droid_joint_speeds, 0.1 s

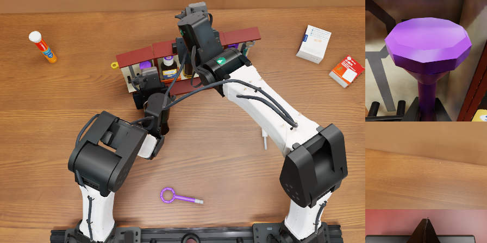R joints 32 113 97 -27 17 14, 498 0 228, 77 14 -62, 18 -98 1, 0. L joints -27 120 42 62 -37 -10, 460 130 90, 95 19 -23, 20 -98 1, 10. Camera 31 36 919, 32 -1 -95, -3 -100 0

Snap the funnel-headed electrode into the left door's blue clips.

[0.00, 0.00, 0.00, 0.00, 0.00, 0.00, 1.00, 0.01, 0.01, 0.02, 0.00, 0.01, 0.00, 1.00]
